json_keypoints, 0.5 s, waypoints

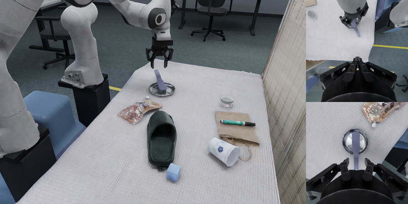R 354 347 117, -1 1 -100, -89 -46 1, 55. L 334 535 298, -1 -1 -100, -100 -3 1, 1. Camera 657 -711 607, -25 80 -55, 95 31 1
{"right": {"points": [355.9, 345.5, 236.9, 387.5, 364.1, 116.6, 321.1, 329.9, 117.1]}, "left": {"points": [335.4, 536.4, 417.6, 323.8, 534.3, 297.7, 345.0, 535.0, 297.5]}}

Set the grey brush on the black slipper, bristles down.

{"right": {"points": [355.6, 346.9, 235.1, 388.7, 363.5, 115.1, 322.3, 329.8, 115.2]}, "left": {"points": [334.1, 534.7, 418.7, 323.0, 532.8, 298.8, 343.2, 533.4, 298.6]}}
